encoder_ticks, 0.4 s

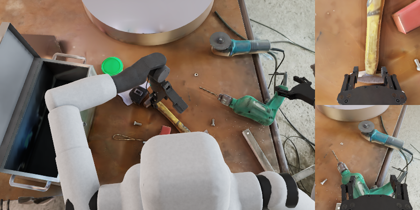R joints -22 43 56 -118 11 57 72, 359 -431 253, 74 31 -59, 40 -92 2, 72. L joints -89 15 108 -78 -11 10 -70, 414 9 55, -5 -6 -100, -63 78 -1, 49. Camera -38 47 1151, 37 -2 -93, -9 -100 -1
1794,2536,2681,703,2176,2691,2867,72,1040,2214,3280,1157,1920,2166,1250,49

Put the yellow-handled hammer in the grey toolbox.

1794,2536,2681,703,2176,2691,2867,72,1009,2196,3341,1161,1868,2156,1294,50
